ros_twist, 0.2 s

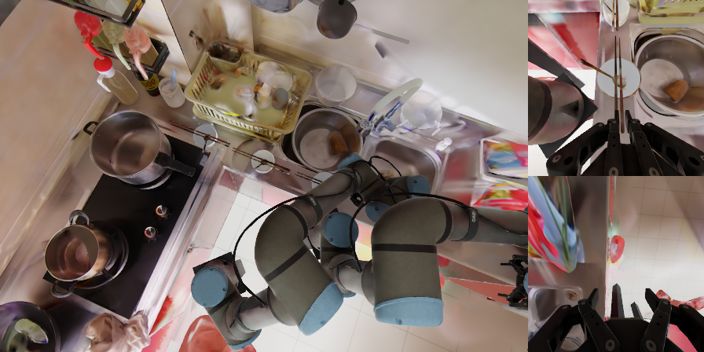R -331 -618 224, 0 4 -100, -76 65 3, 88. L 112 -368 64, 30 30 -91, 70 -71 0, 15. Camera 27 32 1171, 24 -10 -97, -38 -92 0

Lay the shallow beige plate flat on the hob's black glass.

right_twist: {linear: {x: 0.000, y: 0.000, z: 0.000}, angular: {x: 0.00, y: 0.00, z: 0.00}}
right_gripper: {position: 0.088}
left_twist: {linear: {x: 0.000, y: 0.002, z: 0.003}, angular: {x: 0.01, y: -0.02, z: 0.00}}
left_gripper: {position: 0.022}
